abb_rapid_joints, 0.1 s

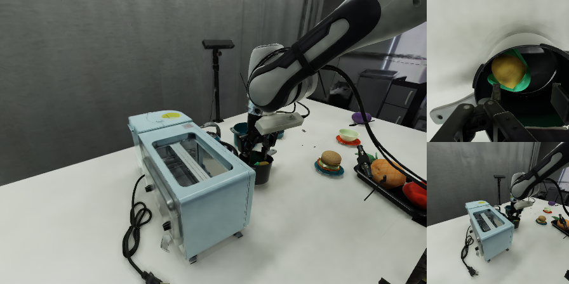R joints 21 42 -14 -95 13 136 16, 674 108 86, -1 0 -100, 24 97 0, 57. Camera 289 567 484, 70 -51 -50, -60 -80 -1
MoveAbsJ [21.0,41.7,-13.7,-94.7,12.6,135.6,15.9], vmax, fine, tool0;
g_MoveTo 56.7;

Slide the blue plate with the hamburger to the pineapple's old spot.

MoveAbsJ [20.9,35.2,-16.1,-99.3,12.8,133.7,18.4], vmax, fine, tool0;
g_MoveTo 56.8;
